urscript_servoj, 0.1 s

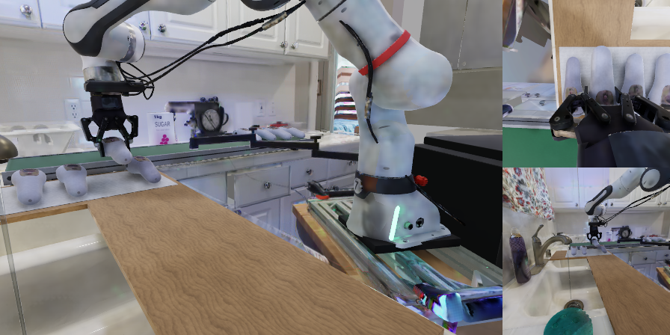R joints -2 39 -29 -81 24 105 27, 631 -252 96, -10 14 -99, 89 45 -3, 61. Camera 400 591 237, -16 -96 -22, -99 17 0
servoj([-0.0379, 0.6834, -0.5059, -1.4076, 0.4108, 1.8403, 0.4797])
rq_move(78)

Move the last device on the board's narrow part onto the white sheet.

servoj([-0.0498, 0.7574, -0.4873, -1.3611, 0.4442, 1.8682, 0.4818])
rq_move(194)
